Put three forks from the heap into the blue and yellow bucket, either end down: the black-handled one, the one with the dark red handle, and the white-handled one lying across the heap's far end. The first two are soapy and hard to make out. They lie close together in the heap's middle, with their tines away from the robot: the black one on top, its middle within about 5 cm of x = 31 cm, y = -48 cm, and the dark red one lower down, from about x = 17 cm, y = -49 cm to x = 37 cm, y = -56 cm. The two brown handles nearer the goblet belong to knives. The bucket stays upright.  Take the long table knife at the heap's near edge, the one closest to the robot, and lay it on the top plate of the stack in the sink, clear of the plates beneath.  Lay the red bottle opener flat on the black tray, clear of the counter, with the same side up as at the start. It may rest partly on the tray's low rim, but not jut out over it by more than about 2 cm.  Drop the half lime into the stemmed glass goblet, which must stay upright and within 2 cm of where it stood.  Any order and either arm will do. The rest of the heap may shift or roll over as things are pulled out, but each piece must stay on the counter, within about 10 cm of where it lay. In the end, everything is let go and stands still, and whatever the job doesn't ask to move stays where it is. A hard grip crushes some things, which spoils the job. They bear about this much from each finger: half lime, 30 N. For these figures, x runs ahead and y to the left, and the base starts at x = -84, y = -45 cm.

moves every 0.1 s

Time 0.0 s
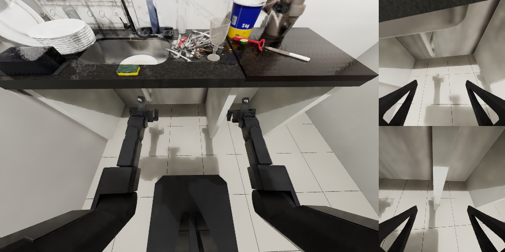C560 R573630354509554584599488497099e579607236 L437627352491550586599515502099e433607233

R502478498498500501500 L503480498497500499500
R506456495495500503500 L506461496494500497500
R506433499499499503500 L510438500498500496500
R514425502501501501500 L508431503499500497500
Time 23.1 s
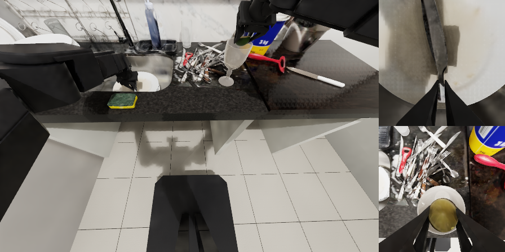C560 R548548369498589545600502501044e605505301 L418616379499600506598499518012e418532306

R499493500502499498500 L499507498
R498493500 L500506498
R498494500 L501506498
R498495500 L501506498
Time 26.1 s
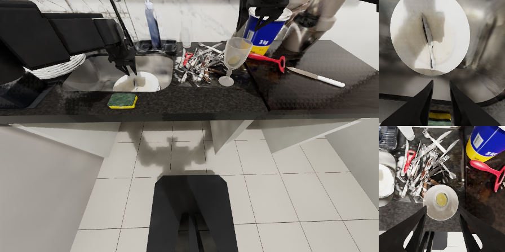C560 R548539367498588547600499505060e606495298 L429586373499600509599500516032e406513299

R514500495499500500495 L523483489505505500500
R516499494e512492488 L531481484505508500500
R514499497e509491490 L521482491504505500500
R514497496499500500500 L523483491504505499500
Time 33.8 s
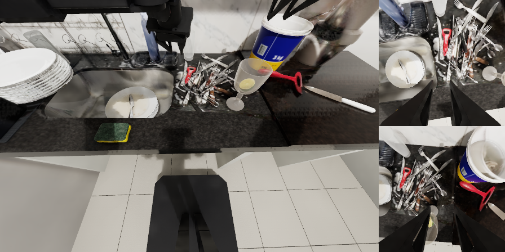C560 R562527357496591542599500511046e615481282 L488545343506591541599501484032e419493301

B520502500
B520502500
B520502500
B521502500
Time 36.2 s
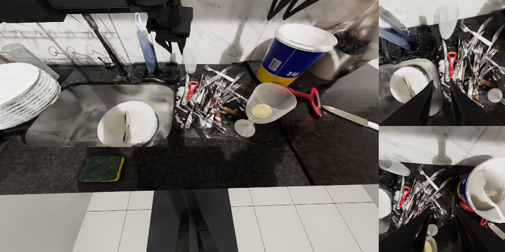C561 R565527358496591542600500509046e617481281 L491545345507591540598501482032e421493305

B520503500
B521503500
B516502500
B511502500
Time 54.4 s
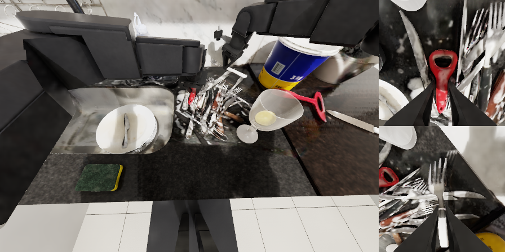C560 R547574377489599510569500573013e595501311 L509588350504599515598500478028e443520317

L502502500
L502502500
L501502499
L501502499
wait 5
L500501500505500499500
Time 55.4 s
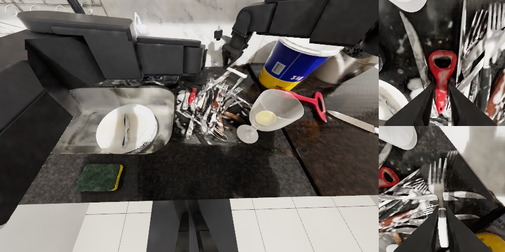C561 R545575372489599511570500572013e593502307 L508589347504598518597500478028e441521314

L500501500509500498500
L499501494505501498495
L499502493500502499495
L498501494499501500492
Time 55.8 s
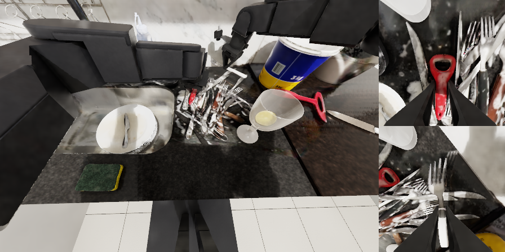C561 R545575372489599511570500572013e593502307 L508589348506596526598500478027e440523313

L498501495499501500495
L498501495499501500495
L498496495499501500506
L498492495
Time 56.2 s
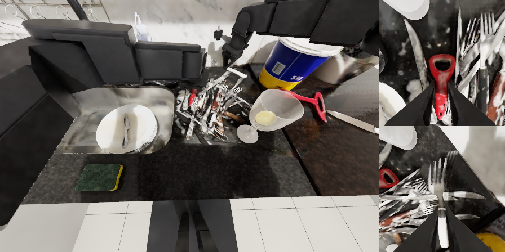C561 R545575372489599511570500572013e593502307 L509589347506597525597500477026e440523313

L497484499
L496476503
L494465508
L493458511503500500500
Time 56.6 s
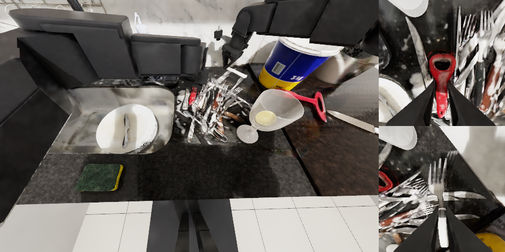C561 R545575372489599511570500572013e593502307 L508585345506598521597500476026e439520313

L494468511503499500500
L496482508503499499500
L497492504
L497493503
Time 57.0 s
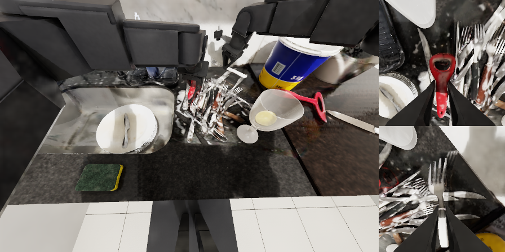C561 R545575372489599511570500572013e593502307 L507579347505597523597500476026e438515313

L497493503
L498494503
L498494503
L499496502
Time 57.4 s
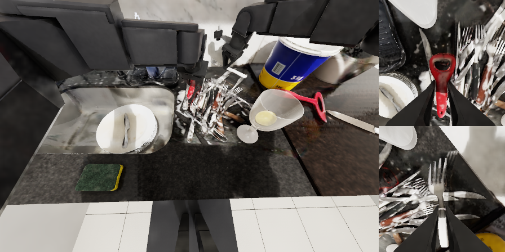C561 R545575372489599511570500572013e593502307 L506578347506597523597500477026e437515313

L500496502
L500496502
L500496501
L500498501
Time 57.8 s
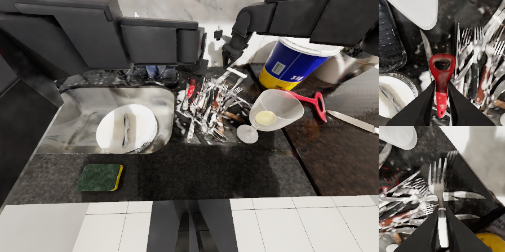C561 R545575372489599511570500572013e593502306 L506578347506597524597500477026e437514313

hold
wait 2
R505486500501500501500 L493499503500498500500
R510472499502500502500 L486498505500496500500
R514460500503500504500 L481497507500495500500
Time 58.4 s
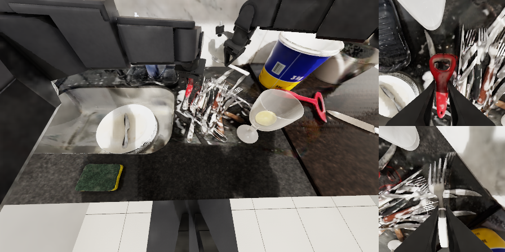C561 R546569372489599512569499572013e595499305 L503577348505597524598500479026e435514312

R512470501503501504500 L488497505501497500500
R511474500503501503500 L490497505501497500500
R510474496501500502500 L488497504500497500500
R514463497502500504500 L483496507500496500500
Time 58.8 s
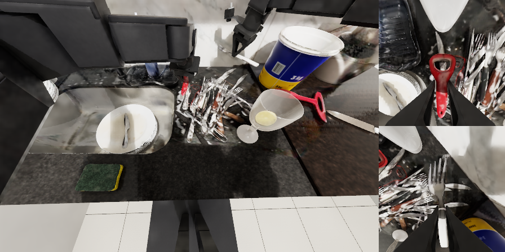C561 R551558372486598514569500572013e600494301 L498577350504597524599500484026e432514311

R511470501503501503500 L487497506500497500500
R513474500503501503500 L489498506500496500500
R514475497502500503500 L487498507500495500500
R520466498503501504500 L483497510500494500500
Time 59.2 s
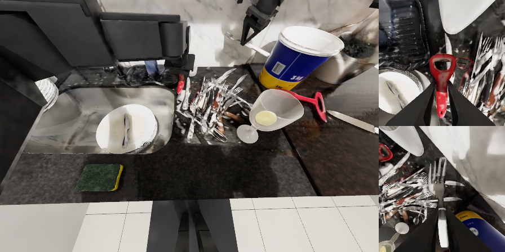C561 R556548371483597517569499573013e604490297 L493576352503597524599500488026e429513310

R516472501503501504500 L486498509500495500500
R516475500503501504500 L488498511501495500500
R522477499503501504500e512488486 L487498512501495500500
R530469500504503505500e515485481 L483498515500493500500
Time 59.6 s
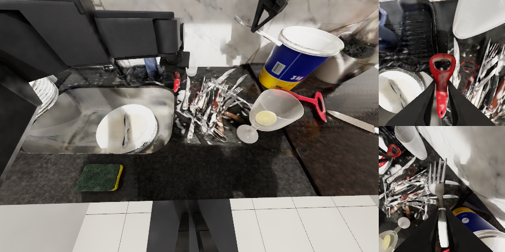C561 R560537370477595521567500574013e609487292 L489575355502597524600500493026e426513310

R527476502504504501500 L486499512500494500500
R527486501503503503500 L488499513501496500500
R531490499502501504500 L489499515501497500500
R541484500503503505500 L485500519501495501500
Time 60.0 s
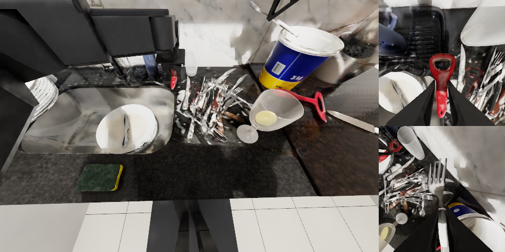C561 R570531370474593525567500574013e613484287 L485575359501597525600499497026e425512309

R532485502503504504500 L487499515501496501500
R530487502504503504500 L490500515501497501500
R531490500504501505500e512499487 L491501518501496500500
R543490500505503506500e515501484 L490502522502495501500e504507502
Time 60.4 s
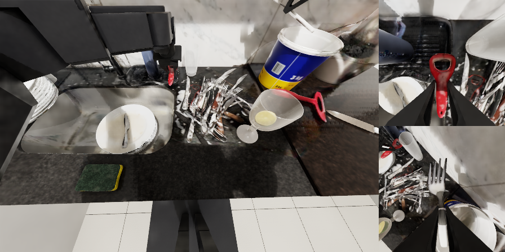C560 R581525374467590529566500575013e621484288 L483573368499596527600500502026e427511312

R538493501503504503500 L494503515501497501500
R536500501503504503500 L499507511499497499500
R536504500504502504500 L500510513499497500500
R546507499503503505500 L498509518500496500500
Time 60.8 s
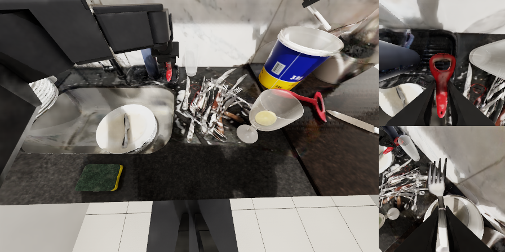C560 R593522374463586534566498575013e625485284 L481573374498596528600500506026e428512312

R538506501502505504500 L498508512
R525522503502505505500 L499511508
R515535502504501506500 L501514508
R518546499503501506500 L500516509499498500500
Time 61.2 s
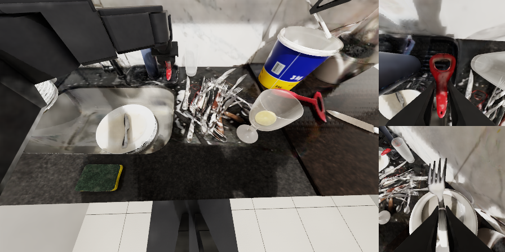C560 R601526376459581542568497573013e629489282 L480575377498596528600500507026e430513313

R513548498502501505500 L499516506
R504543498502501505500 L500515503
R497541499502499505500 L501514501
R497532497500499503500 L502512501
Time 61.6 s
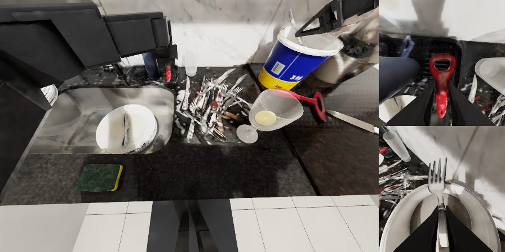C560 R603543377453575546568498573013e632497281 L479579379498596528600499509026e430516313

R502529497e505518499 L503511500
R502524498500501502500e505516499 L503510500
R501525498500501503500 L503510500
R504524495 L503510500
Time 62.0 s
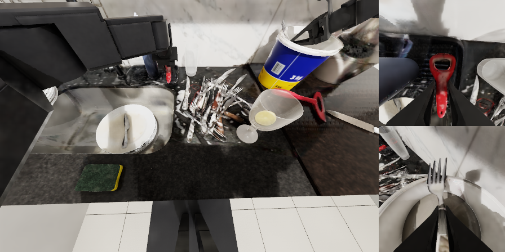C560 R602549377451573547568498573013e633501281 L478581379498596528600499509026e430517313

R504521496 L503509500
R503518496 L504508500
R503518496 L504507500
R503517496 L504508500
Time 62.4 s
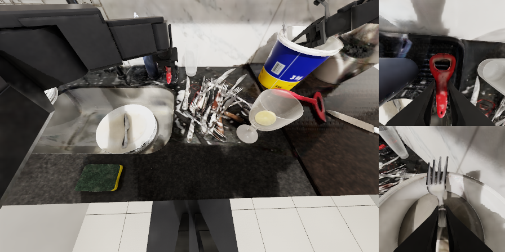C560 R602552377451573548568498573013e633502281 L479581379498596528600499509026e431518313

R503520496 L503508500
R503520496 L503508499
R503519496 L503508500
R503516497 L503507500
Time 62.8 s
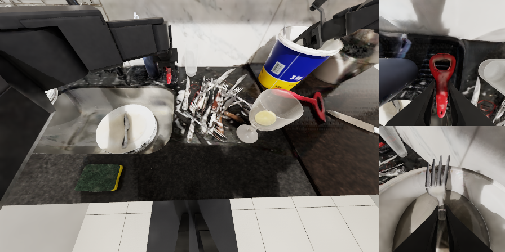C560 R602555377451573547568498573013e633503282 L479582379498596528600499509026e431518313

R503514497 L503507499
R503512497 L503506499
R503511497 L503506499
R503511497 L503505500
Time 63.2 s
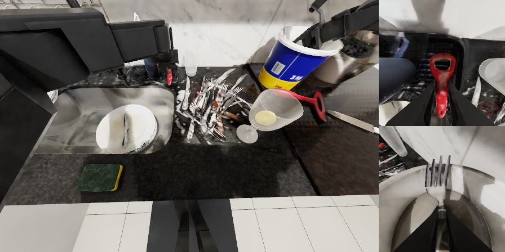C560 R602555377451573547568499573013e633504282 L479583379498596527600500509026e431519314

R503511497 L501503500
R503508498 L500500501
R502503499
R501501499
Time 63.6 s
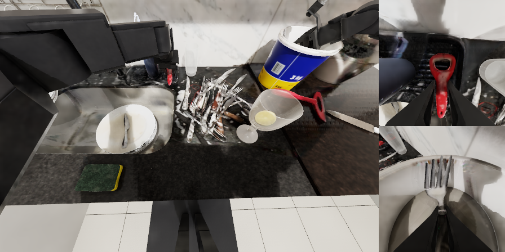C560 R603558376451574546568500573013e633504282 L479583379498596527600500509026e432519314

hold
hold
hold
hold
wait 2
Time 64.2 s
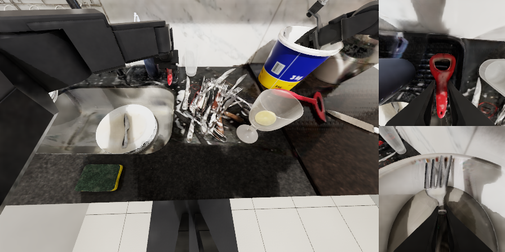C560 R603558376452574546569500573013e633504282 L479583379498596527600500509026e432519314

R500500500500500500519 L500500500500500500514
R500500500500500500519 L500500500500500500510
R500500500500500500512 L500500500500500500506
hold
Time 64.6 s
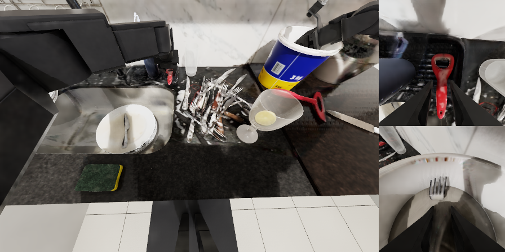C560 R603558376452574546569500573031e633504282 L479583379498596527600500509035e432519314

hold
hold
R503478496 L501480489501501500500
R506456493 L503459479
